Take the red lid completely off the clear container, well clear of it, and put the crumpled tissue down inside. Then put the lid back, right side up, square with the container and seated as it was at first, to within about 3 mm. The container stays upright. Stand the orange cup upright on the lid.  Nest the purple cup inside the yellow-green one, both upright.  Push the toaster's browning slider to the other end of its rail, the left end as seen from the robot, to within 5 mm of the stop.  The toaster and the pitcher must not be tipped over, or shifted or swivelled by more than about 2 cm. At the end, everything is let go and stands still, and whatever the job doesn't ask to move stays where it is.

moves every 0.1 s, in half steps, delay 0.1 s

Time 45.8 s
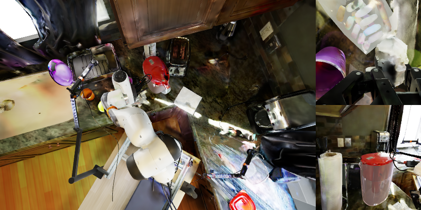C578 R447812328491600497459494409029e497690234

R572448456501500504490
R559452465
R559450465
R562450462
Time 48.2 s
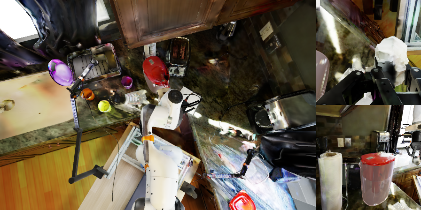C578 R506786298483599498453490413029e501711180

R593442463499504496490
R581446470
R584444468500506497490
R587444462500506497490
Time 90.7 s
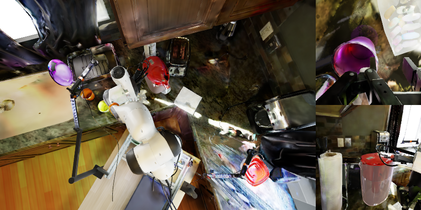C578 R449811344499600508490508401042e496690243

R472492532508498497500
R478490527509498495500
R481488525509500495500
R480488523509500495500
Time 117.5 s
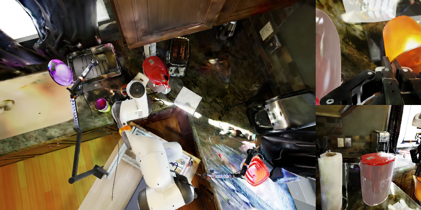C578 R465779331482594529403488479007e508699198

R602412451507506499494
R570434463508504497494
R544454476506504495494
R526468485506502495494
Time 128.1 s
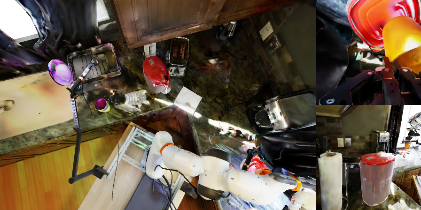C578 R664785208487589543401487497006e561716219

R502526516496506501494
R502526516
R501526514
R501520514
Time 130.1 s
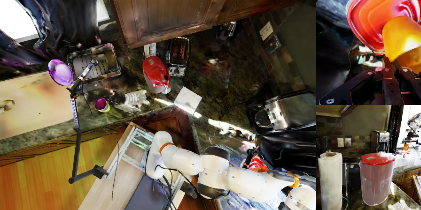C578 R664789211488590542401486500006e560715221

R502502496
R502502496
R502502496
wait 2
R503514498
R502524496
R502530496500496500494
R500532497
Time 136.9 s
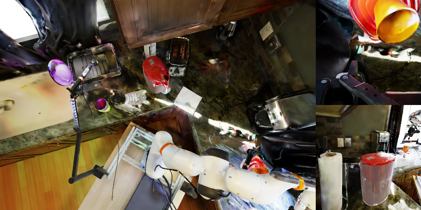C578 R664774210488590541401487499088e561716220

hold
hold
hold
hold
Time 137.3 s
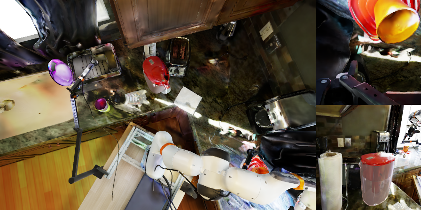C578 R664774210488590541401487499088e561716220

done
